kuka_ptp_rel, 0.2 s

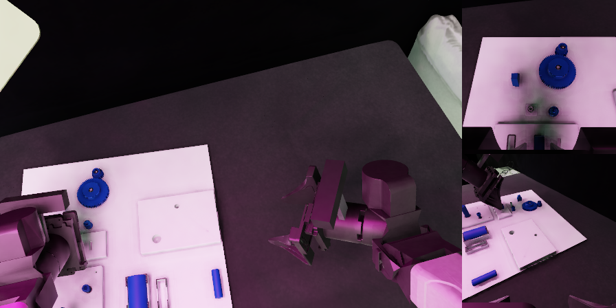R joints -4 79 38 2 -49 -32, 335 -159 108, 56 72 -42, 79 -61 0, 73. L joints -5 104 59 -4 3 3, 424 206 32, 65 -11 -75, -16 -99 0, 30. Camera 158 -2 769, 44 -15 -89, -32 -95 1

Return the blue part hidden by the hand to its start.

R: GRIP(74.0)
L: PTP_REL {A1 0.11, A2 -0.05, A3 -0.01, A4 -0.06, A5 0.07, A6 0.08}
L: GRIP(29.2)
